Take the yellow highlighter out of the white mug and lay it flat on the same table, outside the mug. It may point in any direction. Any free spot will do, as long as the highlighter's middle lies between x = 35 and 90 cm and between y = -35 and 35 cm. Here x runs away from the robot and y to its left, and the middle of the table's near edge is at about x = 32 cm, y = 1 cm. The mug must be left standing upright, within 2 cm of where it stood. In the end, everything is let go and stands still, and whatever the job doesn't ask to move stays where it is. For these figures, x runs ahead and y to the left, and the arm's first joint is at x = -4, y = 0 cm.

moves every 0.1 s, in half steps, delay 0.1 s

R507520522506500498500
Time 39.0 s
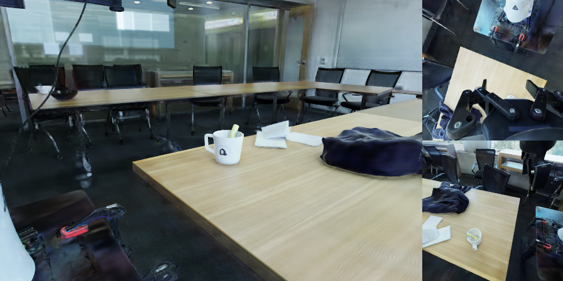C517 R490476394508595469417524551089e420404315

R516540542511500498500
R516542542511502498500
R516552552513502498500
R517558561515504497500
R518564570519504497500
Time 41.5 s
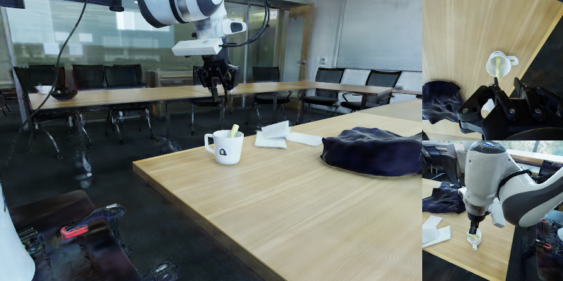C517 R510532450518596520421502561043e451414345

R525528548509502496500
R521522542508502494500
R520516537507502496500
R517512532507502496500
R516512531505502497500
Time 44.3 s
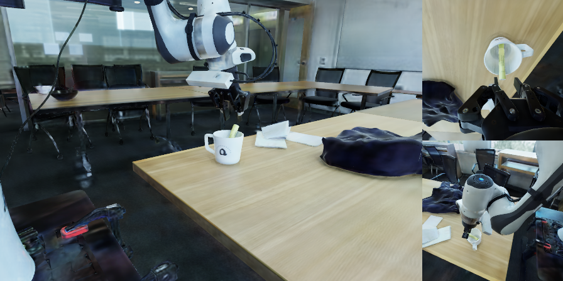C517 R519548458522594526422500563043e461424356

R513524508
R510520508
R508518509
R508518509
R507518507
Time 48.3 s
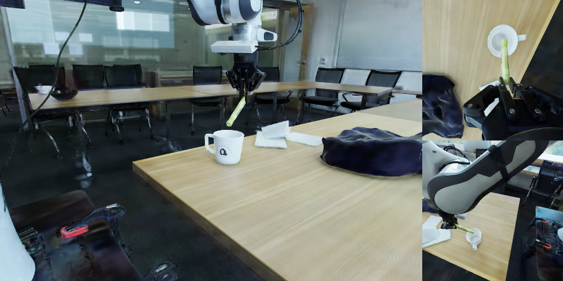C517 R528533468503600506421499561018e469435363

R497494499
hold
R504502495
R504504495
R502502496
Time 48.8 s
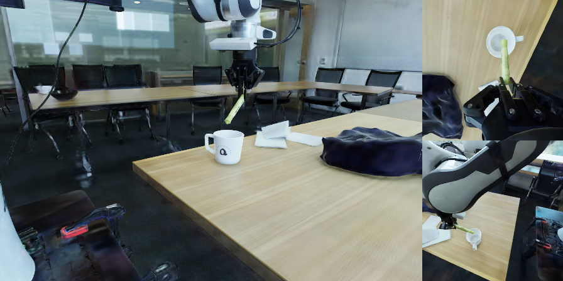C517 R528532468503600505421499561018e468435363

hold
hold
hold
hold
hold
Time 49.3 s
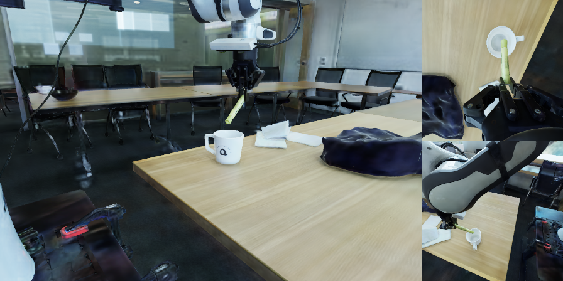C517 R528532468503600505422500562018e469435363

hold
R501508468497510507490
R502514441493522514490
R501522415489530519490
R502524398487534523490
R498514415491528518490
R494514412490528521490
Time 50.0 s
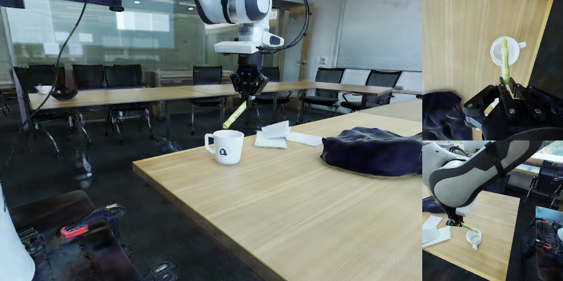C517 R529537457493600499433496574018e470435361

R489516408488532522490
R488512421491526518490
R492520419491528518490
R489526416490532521490
R487522427491526518490
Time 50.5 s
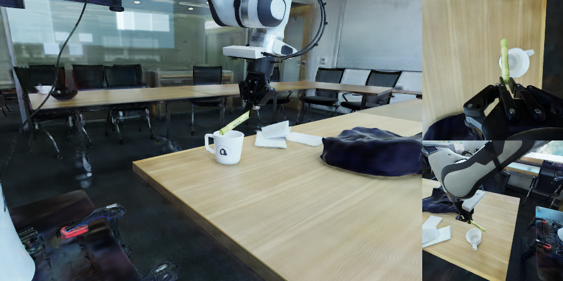C517 R530542446482598496447494584018e473435358

R489532426490528521490
R489540426488532522490
R491536439491526518490
R493550442492528520490
R495560446491532523490
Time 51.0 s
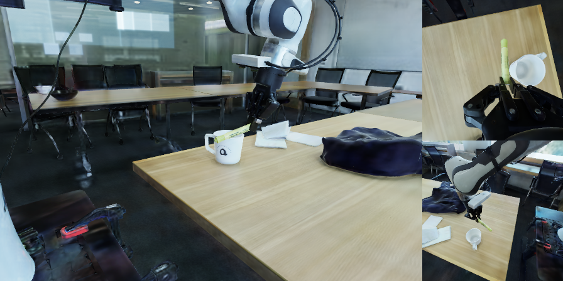C517 R529549432468595494465494593018e477436356

R493552457492528520490
R495564460490530521490
R496568464489532524490
R495558474492526520490
R501558483493524519490
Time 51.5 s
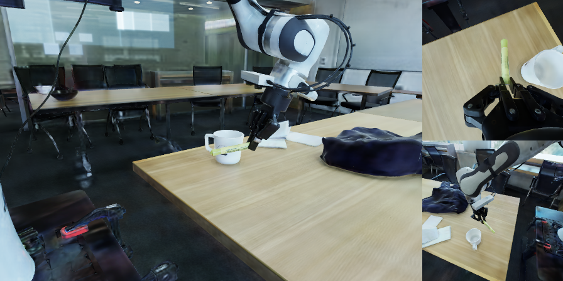C517 R528561424455589495484497599018e482441355

R504552492494520516490
R505546497496520515490
R506540498496516512490
R507530500498514511490
R507524503498508508490
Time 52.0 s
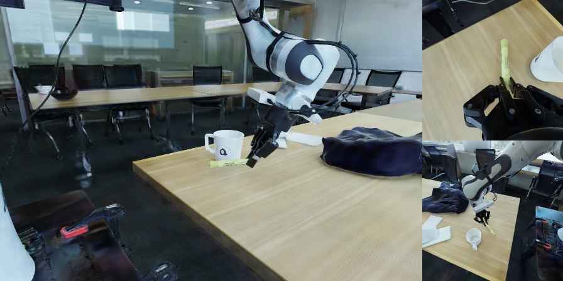C517 R527571422449586497494500600018e486448356

R507518503501506504490
R505516504
R505516504
R508518504
R509520503
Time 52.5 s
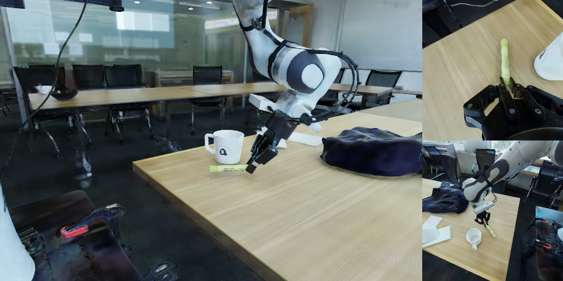C517 R527574421447585497496501600018e488450356

R511516505
R512512507
R512508507
R512504507
R510504508
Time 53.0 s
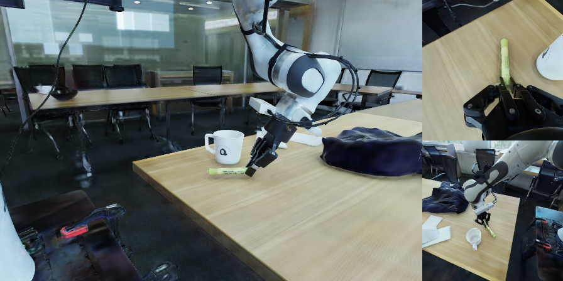C517 R527576421447584497496501600018e488452357

R510504508
R509504506
R506504506
R503502505
R501500504
R498498504
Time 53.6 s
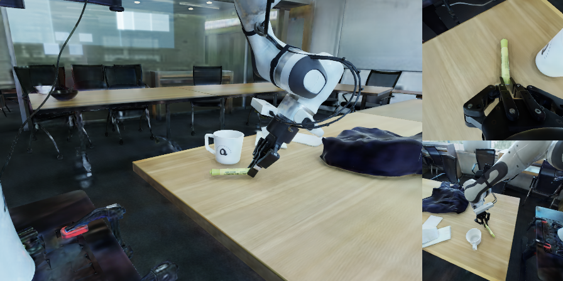C517 R528576422447585498497500600018e489452356

hold
hold
hold
hold
hold
R501500497498500501523
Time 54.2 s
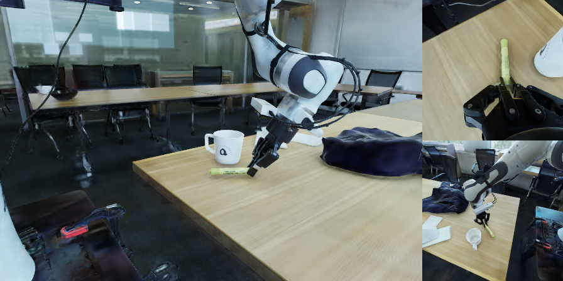C517 R528576422447585499497500600018e489453356

R501500497498500501523
R501500497498500501522
R499500498498498501513
hold
hold
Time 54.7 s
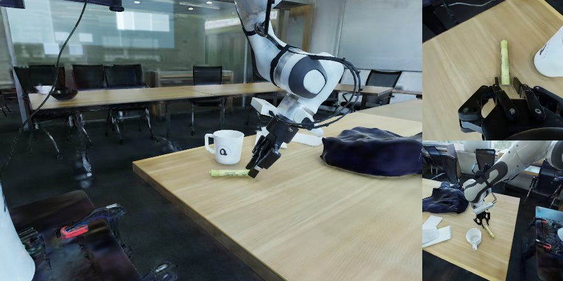C517 R528576422447585499497500600040e489453356

hold
hold
hold
hold
hold
hold
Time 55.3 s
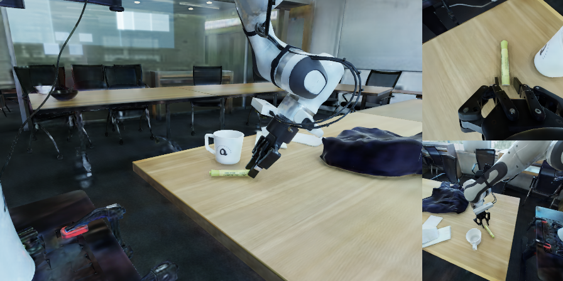C517 R528576422446584498497500600040e489453356

R506476498499500498515
R512454499499500498515
R521416498499500498530
R527382497499500498521
R529364493499500498534
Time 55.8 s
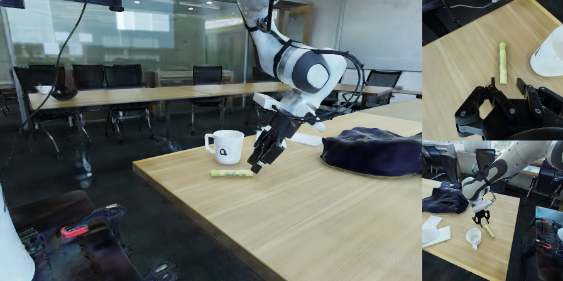C517 R530569423446584498496500600062e489451356

R529360490499502498527
R520402487499502498518
R510444486499502498509
R501480487
R497498488
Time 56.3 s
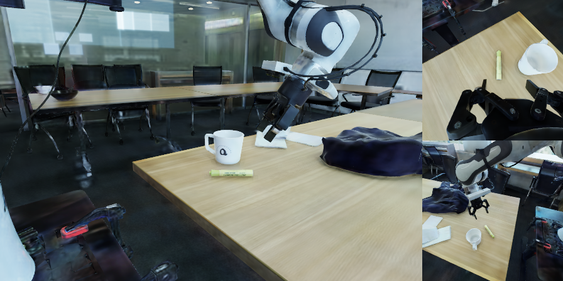C517 R534552424446584498496500600089e487446354

R496500491
R496500491
R496500491
R496500491
R497498492
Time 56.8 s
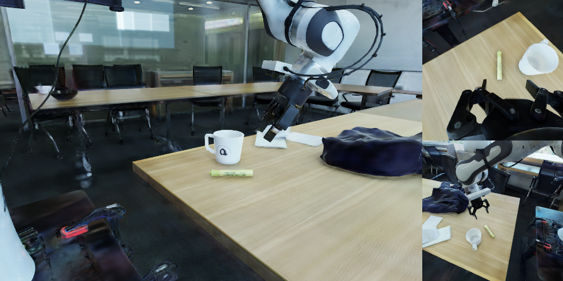C517 R534552423446584498496500600089e487446354

R499496496
R499496498
R500494500
hold
hold
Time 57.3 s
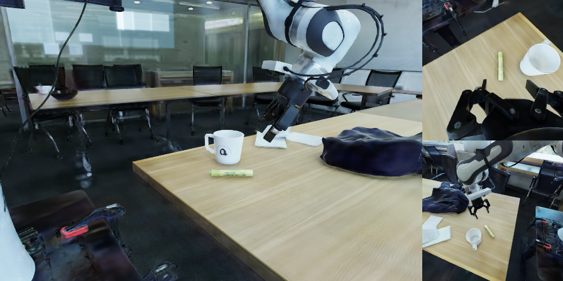C517 R533551422446584498497501600089e486445353

hold
R501504502
R502506503
R502504503
hold
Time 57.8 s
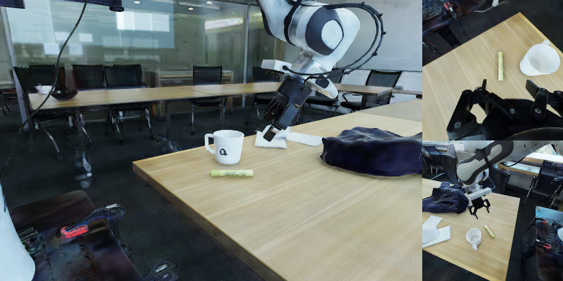C517 R533551422446584498497500600089e486444353

hold
hold
hold
hold
hold
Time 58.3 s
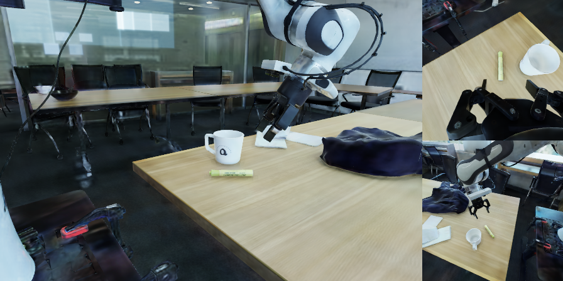C517 R534551422447584498497500600089e486444353

hold
hold
hold
hold
hold
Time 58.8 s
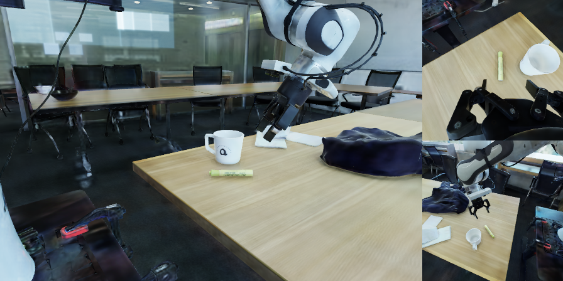C517 R534551422447584498497500600089e486444353

hold
hold
hold
hold
hold
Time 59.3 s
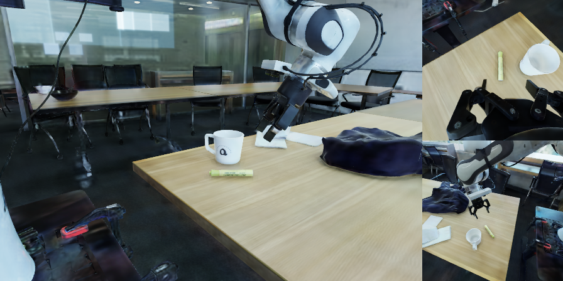C517 R534551422447584498497500600089e486444353

done
